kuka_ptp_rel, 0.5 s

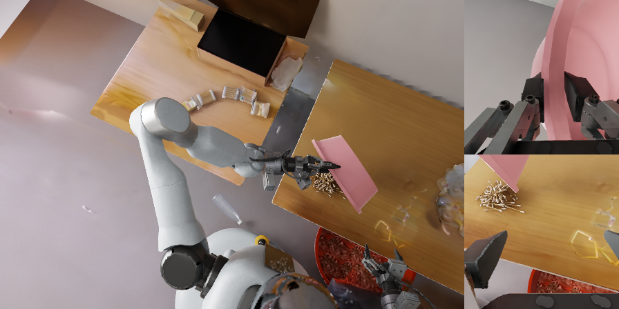R joints -120 72 73 135 24 -29 -34, 291 -338 196, 77 21 -60, 27 -96 0, 98. L joints 135 53 -64 -116 -5 -5 -42, 442 -72 324, 38 -92 -10, -28 -1 -96, 22. Camera 109 138 1314, 22 11 -97, 44 -90 -1

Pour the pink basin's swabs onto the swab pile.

L: PTP_REL {A1 0.21, A2 -0.61, A3 0.73, A4 0.43, A5 2.69, A6 -0.71, A7 -1.33}
L: GRIP(0.0)
